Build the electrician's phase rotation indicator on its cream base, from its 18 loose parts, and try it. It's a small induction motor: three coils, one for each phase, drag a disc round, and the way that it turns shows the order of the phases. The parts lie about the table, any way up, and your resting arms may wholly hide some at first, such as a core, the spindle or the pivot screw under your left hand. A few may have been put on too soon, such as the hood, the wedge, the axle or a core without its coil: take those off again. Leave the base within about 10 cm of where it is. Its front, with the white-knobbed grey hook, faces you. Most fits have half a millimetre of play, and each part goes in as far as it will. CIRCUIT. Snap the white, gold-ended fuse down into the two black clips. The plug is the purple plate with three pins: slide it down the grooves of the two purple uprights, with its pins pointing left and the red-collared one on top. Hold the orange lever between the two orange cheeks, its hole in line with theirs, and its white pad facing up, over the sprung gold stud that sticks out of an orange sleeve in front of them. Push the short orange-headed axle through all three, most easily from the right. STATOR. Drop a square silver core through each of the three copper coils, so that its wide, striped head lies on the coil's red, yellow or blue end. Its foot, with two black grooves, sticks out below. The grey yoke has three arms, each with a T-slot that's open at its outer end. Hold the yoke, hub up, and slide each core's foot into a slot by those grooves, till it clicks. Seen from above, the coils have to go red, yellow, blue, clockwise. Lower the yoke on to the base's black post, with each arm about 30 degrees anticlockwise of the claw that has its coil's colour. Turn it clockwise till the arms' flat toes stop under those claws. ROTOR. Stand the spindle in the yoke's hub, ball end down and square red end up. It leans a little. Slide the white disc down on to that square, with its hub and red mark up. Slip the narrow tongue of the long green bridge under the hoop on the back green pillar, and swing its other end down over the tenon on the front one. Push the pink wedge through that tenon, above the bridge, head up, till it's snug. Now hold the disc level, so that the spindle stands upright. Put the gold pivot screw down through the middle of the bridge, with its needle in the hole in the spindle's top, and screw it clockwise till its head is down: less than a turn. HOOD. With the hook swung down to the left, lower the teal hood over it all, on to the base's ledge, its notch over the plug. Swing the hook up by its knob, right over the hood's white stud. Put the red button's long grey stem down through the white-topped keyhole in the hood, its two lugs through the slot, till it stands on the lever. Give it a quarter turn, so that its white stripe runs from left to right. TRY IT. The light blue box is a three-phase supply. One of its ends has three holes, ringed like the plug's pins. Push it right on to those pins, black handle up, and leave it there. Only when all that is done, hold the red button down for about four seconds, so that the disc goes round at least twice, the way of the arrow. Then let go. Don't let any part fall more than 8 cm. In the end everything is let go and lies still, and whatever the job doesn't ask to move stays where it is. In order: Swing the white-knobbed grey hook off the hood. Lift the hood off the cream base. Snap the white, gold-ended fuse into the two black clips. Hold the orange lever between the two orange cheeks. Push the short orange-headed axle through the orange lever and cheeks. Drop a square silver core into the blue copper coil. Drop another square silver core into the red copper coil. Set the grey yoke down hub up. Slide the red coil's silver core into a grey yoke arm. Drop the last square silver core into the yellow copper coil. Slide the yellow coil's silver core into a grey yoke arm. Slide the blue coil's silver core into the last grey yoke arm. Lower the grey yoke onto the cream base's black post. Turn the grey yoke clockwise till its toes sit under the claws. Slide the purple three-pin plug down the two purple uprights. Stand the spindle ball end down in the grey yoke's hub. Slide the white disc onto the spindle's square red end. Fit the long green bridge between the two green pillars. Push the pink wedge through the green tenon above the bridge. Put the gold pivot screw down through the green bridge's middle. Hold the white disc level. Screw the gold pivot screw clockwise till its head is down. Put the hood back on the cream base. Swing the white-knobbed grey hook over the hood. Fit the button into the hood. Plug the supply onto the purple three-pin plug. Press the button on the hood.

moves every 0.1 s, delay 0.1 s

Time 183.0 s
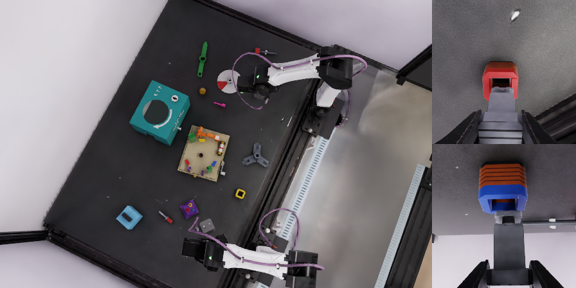C578 R560827393530571564409500542025 L502828224500600501590500543024

R501499499
hold
hold
hold
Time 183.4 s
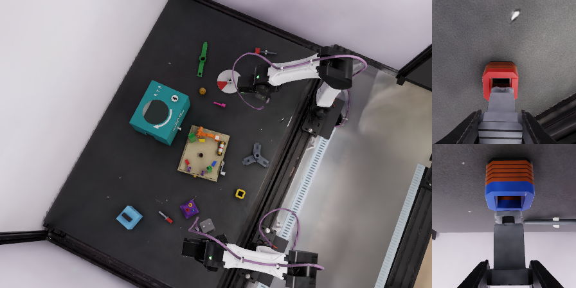C578 R561827393531570564409501542025 L502828224500600501590500543024

R499500500 L499502500499500500490
R498501500 L498503500
R498502500 L498504500
R498504500 L499505500
R498504500 L499505500
R498505499 L500506499
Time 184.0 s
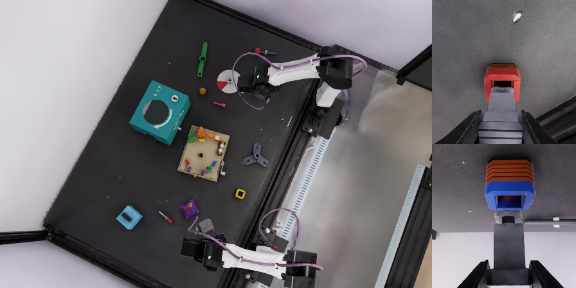C578 R561827393531570564409501542025 L501828224500600501590500543024

R497505499 L502506499
R497505499 L503505499
R497505500 L504505499
R497505500 L504505499
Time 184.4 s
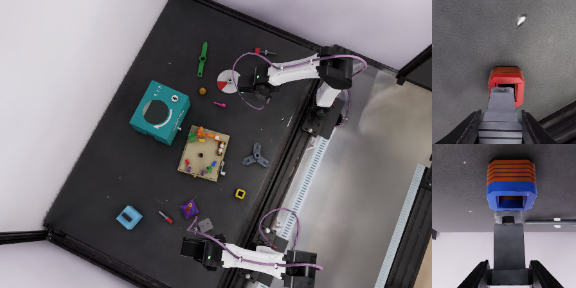C578 R561828393531570564409501542025 L500828224499600501590501543024

R497505500 L504505499
R497504500 L504505498
R497504499 L505505498
R498503499 L504504498
R499503499 L502502498
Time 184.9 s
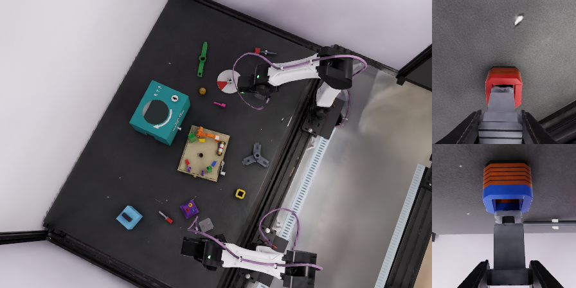C578 R561828393530571564409500542025 L501829224500600501590500543024

R500502499
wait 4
R500501498499500501490 L500501499
R500502498 L500502499
R500503498 L500502499
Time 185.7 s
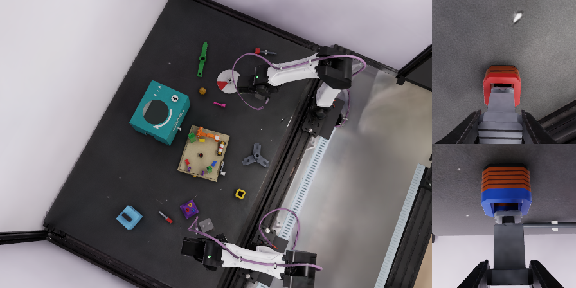C578 R561829393530571564409500542025 L501830224500600500590500543024

R499503499 L500503500
R499503499 L500503500
R499504499 L500503500
R499504499 L499503500
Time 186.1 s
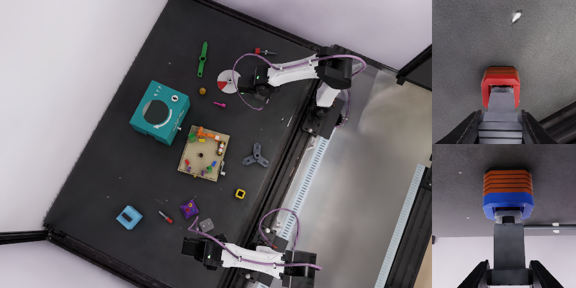C578 R561829393530571564409500542025 L502831224501600500590499543024

R499505499 L499504500
R498506499 L499506500
R499508499 L499507500
R499509498 L499507500
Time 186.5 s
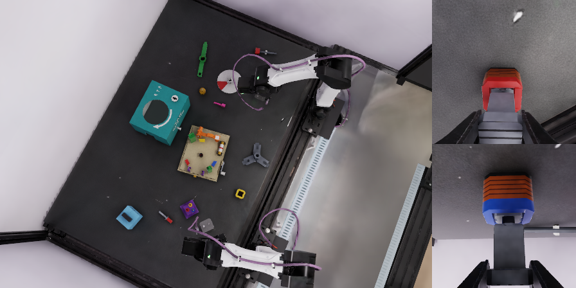C578 R561831393530571564409500542025 L502832224501600500590499543024

R498509498 L499507500
R498510498 L499507500
R498509498 L498507500
R498509498 L498507500
